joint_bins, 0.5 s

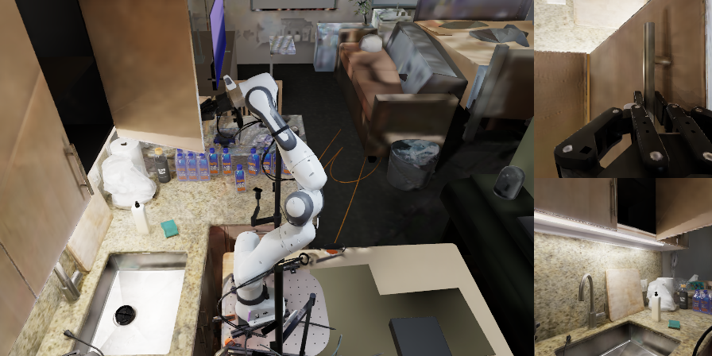R joints -4 -53 -44 -97 17 102 -50, 179 -370 872, 93 6 -37, -6 100 0, 13. Camera 17 964 1626, -7 -77 -63, -100 10 0

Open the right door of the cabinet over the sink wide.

128 127 128 127 127 129 128 103
